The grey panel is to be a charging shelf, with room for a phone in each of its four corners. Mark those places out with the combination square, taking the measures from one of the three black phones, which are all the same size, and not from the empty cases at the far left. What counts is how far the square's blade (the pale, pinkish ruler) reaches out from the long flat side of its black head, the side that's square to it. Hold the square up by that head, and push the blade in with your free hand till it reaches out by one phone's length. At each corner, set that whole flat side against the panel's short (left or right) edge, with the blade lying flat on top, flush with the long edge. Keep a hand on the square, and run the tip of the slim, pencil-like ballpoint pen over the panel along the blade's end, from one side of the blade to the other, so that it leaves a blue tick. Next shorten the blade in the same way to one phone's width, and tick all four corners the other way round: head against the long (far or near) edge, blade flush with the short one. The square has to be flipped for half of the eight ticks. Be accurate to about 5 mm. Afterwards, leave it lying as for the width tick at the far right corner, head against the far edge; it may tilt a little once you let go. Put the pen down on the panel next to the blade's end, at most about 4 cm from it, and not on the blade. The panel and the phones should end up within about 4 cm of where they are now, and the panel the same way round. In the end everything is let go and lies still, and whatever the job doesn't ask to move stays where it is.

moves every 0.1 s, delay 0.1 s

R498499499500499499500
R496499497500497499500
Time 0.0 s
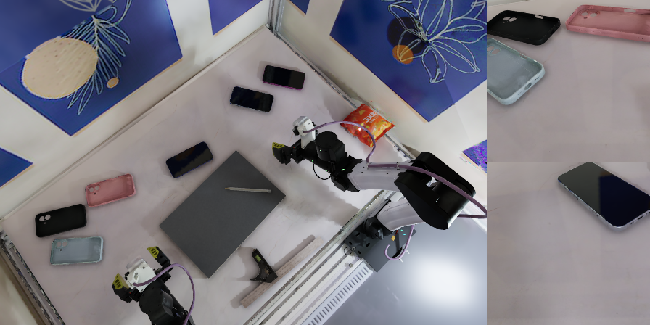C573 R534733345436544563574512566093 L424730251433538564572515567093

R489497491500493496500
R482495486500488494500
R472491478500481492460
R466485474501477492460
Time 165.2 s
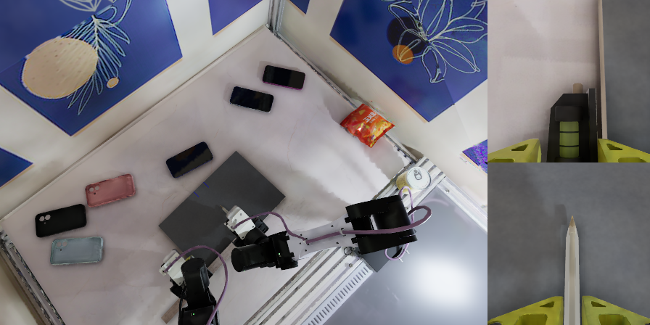C573 R495742280448566555569494572007 L456744248458580544570497571028

R520461477485498484494 L503500503
R523466479483498483494 L504500505
R525470479482498482494 L506501506
R523470480481498484494 L505501507
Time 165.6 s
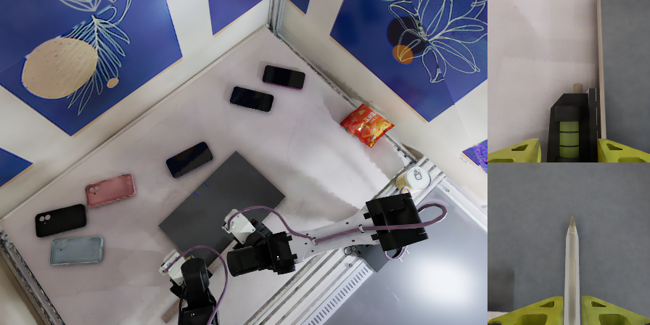C573 R499736273460582541565494576007 L456744248459580544570497571028

R521470482481499486494 L506502507
R518472485482499488494 L504503507
R515475488483500490494 L503504506
R512478491486500492494 L502504505
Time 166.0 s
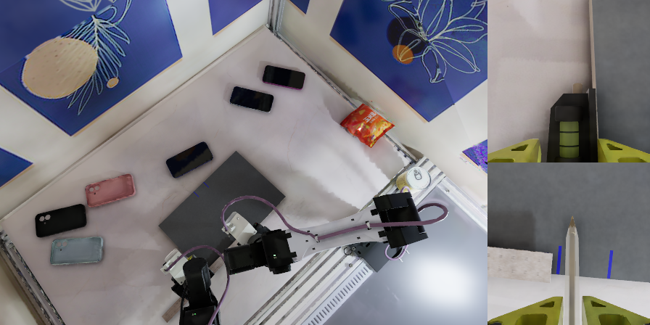C573 R504732266474594523562498578007 L458744249459580545571497570028

R508480492488500494494 L501504505
R505483495492500496494 L501503504
R502484498495500498494 L501504504
R500487500 L502503504
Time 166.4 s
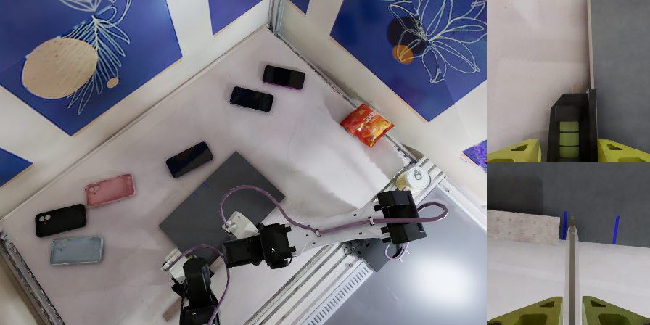C573 R507730263482598510563503578007 L458744249459579545571497570028

R498487502 L502504503
R496488504 L501502503
R495488504 L499500503
R494491504501500503494 L499500503
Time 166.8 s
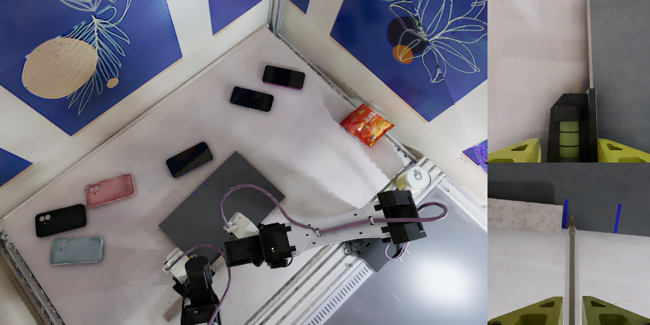C573 R508730262484598508563504578007 L458745250459580544571498570028

R494496504501500503494 L500500502
R496502503 L500500502
R496505502 L500500502
R495508501
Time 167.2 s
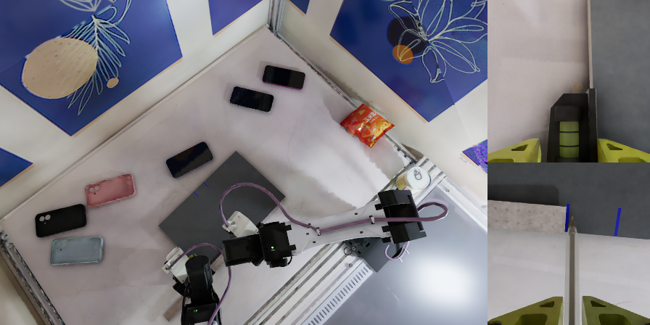C573 R508729262483598508563504578007 L458745250458580544570498571028

R496508501
R496511501
R496511500 L500500502
R495511500 L500500502
R495509500
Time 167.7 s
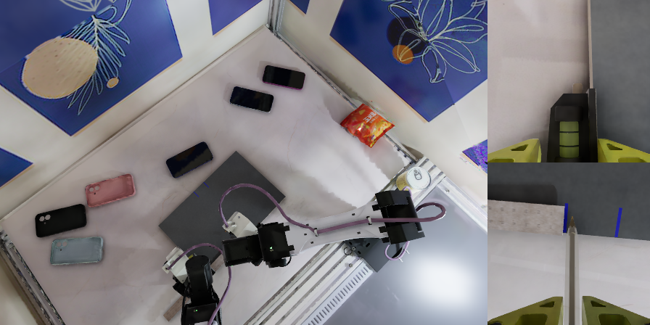C573 R508731262484598508563504578007 L458745250458580544570498571028

R495507500 L500500502
R495505500
R496505500 L500500502
R496505500 L500500502
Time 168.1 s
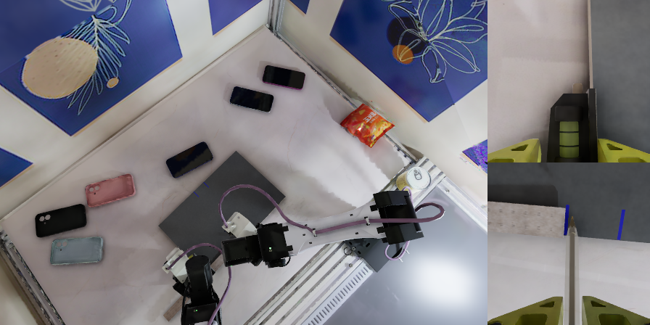C573 R507732262484598508563504578007 L458745250458580544570498571028

R496504500
R497503500
R497501501 L500500502
R498501501
